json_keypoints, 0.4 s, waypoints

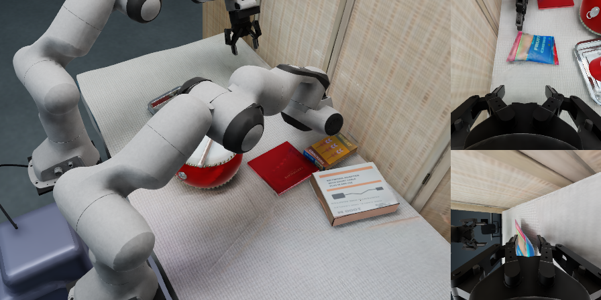R 743 117 48, 17 87 -46, 1 -47 -88, 40. L 718 372 132, 1 -42 -91, -100 -1 -1, 85. Camera -10 -750 1006, 34 59 -73, 87 -49 1
{"right": {"points": [723.3, 12.8, 103.4, 742.7, 131.2, 73.9, 743.6, 103.1, 21.4]}, "left": {"points": [716.5, 422.3, 240.8, 665.2, 371.7, 131.5, 769.8, 372.2, 132.3]}}

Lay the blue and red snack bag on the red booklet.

{"right": {"points": [725.2, 56.3, 97.1, 748.4, 174.0, 67.0, 747.7, 145.3, 14.2]}, "left": {"points": [716.6, 422.2, 240.9, 665.1, 371.7, 131.6, 770.0, 372.2, 132.2]}}
